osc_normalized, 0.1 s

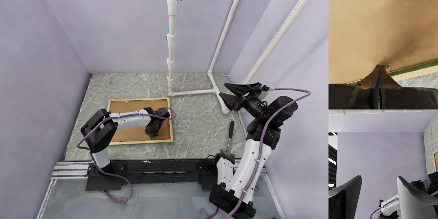R 230 -256 422, 86 50 -1, -1 0 -100, 52. L 187 60 30, 15 -1 -99, -41 -91 -5, 0. Camera -123 6 855, 52 -3 -86, -2 -100 2

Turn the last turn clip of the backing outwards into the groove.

[0.000, 0.000, 0.000, 0.000, 0.000, 0.000, -0.19, -0.006, -0.002, 0.000, 0.005, -0.012, 0.118, 1.00]
